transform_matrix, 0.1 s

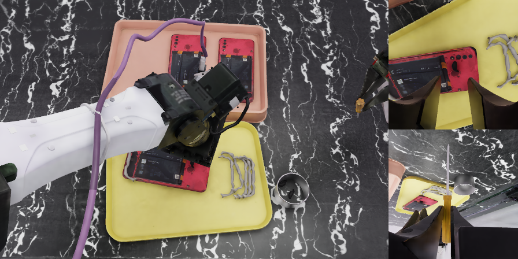R 320 -299 155, -11 16 -98, -83 -55 1, 10. L 264 -3 59, 34 -12 -93, -33 -94 0, 37. Camera -6 -7 710, 44 0 -90, 1 -100 0
right matrix: 0.541 -0.833 -0.113 0.320 -0.818 -0.553 0.160 -0.299 -0.195 0.006 -0.981 0.155; gripper: 0.010
left matrix: 0.881 -0.329 0.342 0.264 -0.308 -0.944 -0.115 -0.003 0.360 -0.004 -0.933 0.059; gripper: 0.037

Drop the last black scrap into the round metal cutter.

right matrix: 0.543 -0.832 -0.112 0.320 -0.817 -0.554 0.160 -0.299 -0.195 0.005 -0.981 0.155; gripper: 0.000
left matrix: 0.895 -0.281 0.346 0.264 -0.263 -0.960 -0.097 -0.003 0.359 -0.004 -0.933 0.054; gripper: 0.030
